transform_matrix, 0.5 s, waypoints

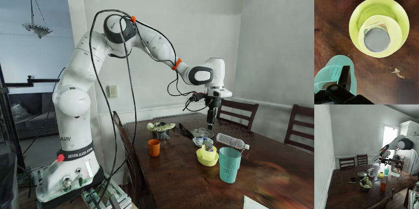R 539 -356 216, 0 0 -100, 97 26 0, 89. Camera -115 -600 485, 70 69 -21, 70 -72 -3
matrix: -0.257 0.966 -0.002 0.539 0.966 0.257 -0.002 -0.356 -0.001 -0.002 -1.000 0.216; gripper: 0.089

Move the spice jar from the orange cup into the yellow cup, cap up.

done
